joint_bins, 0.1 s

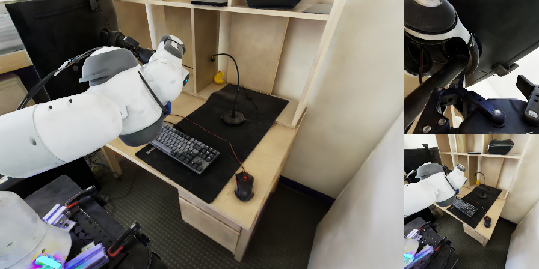R joints -33 80 73 -83 45 121 -67, 673 386 354, -9 95 31, -54 -31 78, 88. Camera 91 -471 621, 62 45 -65, 58 -81 -2

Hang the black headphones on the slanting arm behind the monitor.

127 127 128 127 128 128 128 255
